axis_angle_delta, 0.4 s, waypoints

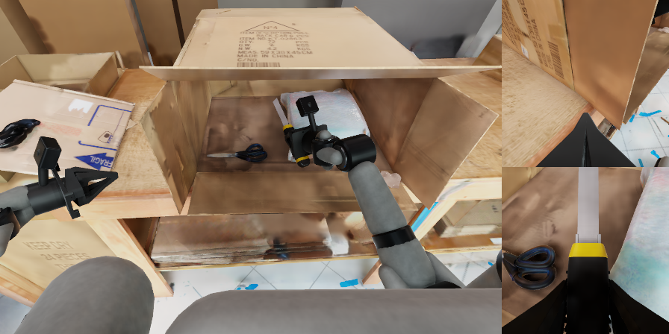R 614 -56 101, 80 36 -49, 40 -92 -2, 34. L 416 355 159, 65 -71 -26, -74 -67 -1, 0. Base. Camera 64 59 541, 70 1 -71, 0 -100 -1

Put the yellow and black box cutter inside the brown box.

right position: 3.1 0.9 -0.8; rotation: -0.30 0.51 -0.81 9.5; gripper: 0.0
left position: 0.0 0.0 0.0; rotation: -0.74 -0.56 0.38 0.1
base: 0.0 0.0 0.0
